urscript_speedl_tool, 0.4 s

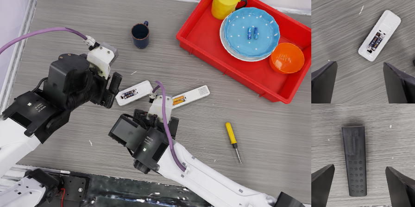R -4 673 54, 9 90 43, 98 0 -21, 70. L -138 594 192, 37 71 60, 85 0 -52, 63. Camera 756, 0 98 22, 100 0 0

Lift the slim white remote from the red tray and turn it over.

speedl(in_tool([0.081, 0.028, 0.029, -0.12, -0.30, 0.57]), a=5) # right
rq_move(51) # right
speedl(in_tool([-0.005, 0.030, 0.020, -0.09, 0.06, 0.06]), a=5) # left
rq_move(72) # left
